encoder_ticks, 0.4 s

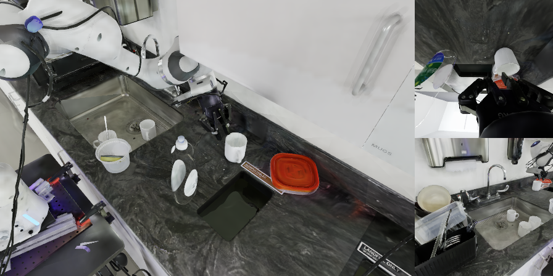R joints -22 27 3 -100 -43 128 98, 619 -330 276, -4 -55 -84, 100 -4 -2, 32. Camera 102 -749 924, 51 49 -71, 70 -72 1
1797,2352,2080,913,1555,3502,3163,32

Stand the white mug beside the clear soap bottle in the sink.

1798,2356,2079,919,1544,3516,3159,32
